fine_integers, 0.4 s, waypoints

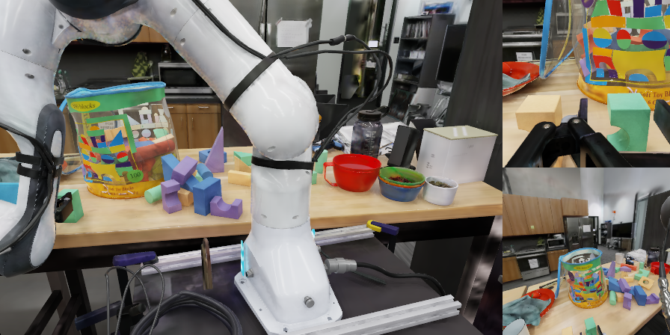R 281 452 79, 96 -29 -3, -29 -95 -4, 63. Camera -494 203 421, 89 -26 -37, -28 -96 0
28084,45240,7923,21008,-3553,20541,6335

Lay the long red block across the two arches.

25422,35169,17856,21747,-6613,16421,6360
